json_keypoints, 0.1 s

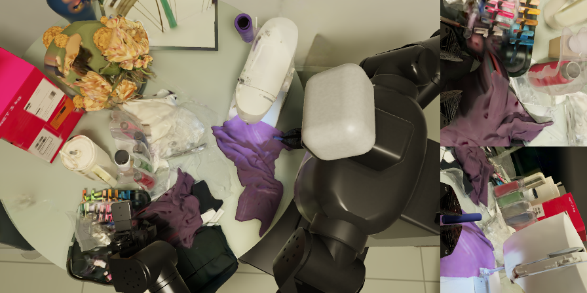R 150 -123 153, 89 41 -22, 33 -89 -32, 9. L 435 327 151, 17 -33 -93, -85 -53 3, 35. Camera 192 287 1258, 12 -26 -96, -90 -43 0
{"right": {"points": [44.2, -172.0, 178.9, 145.7, -110.0, 157.2, 155.3, -135.7, 147.9]}, "left": {"points": [414.6, 366.2, 262.0, 412.0, 312.0, 151.6, 458.4, 341.2, 149.8]}}

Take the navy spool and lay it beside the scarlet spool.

{"right": {"points": [43.6, -182.5, 182.2, 146.8, -126.4, 155.6, 153.1, -144.5, 149.8]}, "left": {"points": [416.2, 372.6, 259.7, 418.3, 317.9, 149.4, 461.9, 352.8, 147.1]}}
